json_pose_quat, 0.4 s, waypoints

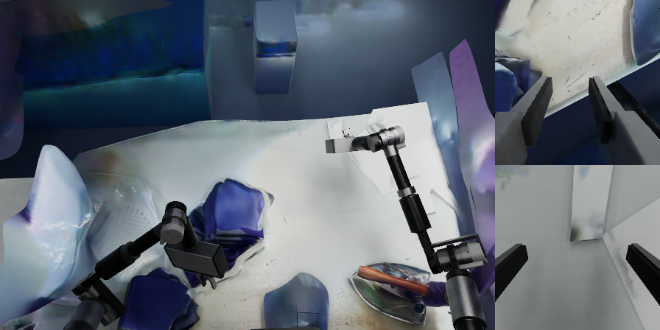R 741 -294 85, 47 7 -88, 9 -100 -3, 76. L 276 156 150, -42 -19 -89, -31 -89 34, 26. Camera 57 46 1337, 44 -1 -90, -4 -100 -1
{"right": {"position": [0.741, -0.294, 0.085], "rotation": [0.026, -0.968, -0.042, -0.245], "gripper": 0.076}, "left": {"position": [0.276, 0.156, 0.150], "rotation": [0.138, 0.952, -0.192, -0.195], "gripper": 0.026}}

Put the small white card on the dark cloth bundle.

{"right": {"position": [0.802, -0.298, 0.060], "rotation": [-0.001, -0.951, 0.008, -0.308]}}
